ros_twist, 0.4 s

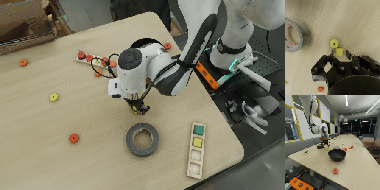R 531 113 19, -1 0 -100, -43 90 0, 52. Camera 627 436 795, -17 -43 -89, -93 38 0

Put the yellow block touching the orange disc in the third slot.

twist: {linear: {x: 0.000, y: 0.000, z: 0.000}, angular: {x: 0.00, y: 0.00, z: 0.00}}
gripper: {position: 0.052}
